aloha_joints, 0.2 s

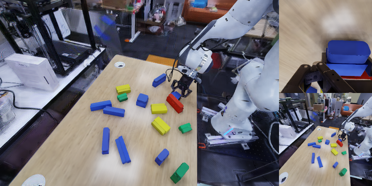R joints -2 1 -35 -163 67 148 -150, 289 -151 22, 31 35 -89, -75 66 0, 64. Camera 467 513 693, 7 -69 -72, -98 -16 5
[-0.039, 0.009, -0.617, -2.850, 1.175, 2.591, -2.611, 0.73]

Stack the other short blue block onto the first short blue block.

[-0.098, -0.212, -0.619, -2.918, 0.831, 2.611, -2.317, 0.27]
